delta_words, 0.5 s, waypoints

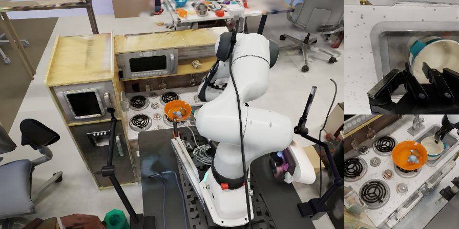R 249 1105 1014, -9 99 10, -98 -7 -18, 36. Camera 1169, 0 74 67, 100 0 0

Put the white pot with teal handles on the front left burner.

R right 1 down 17 away 5 tipright 1 open 1
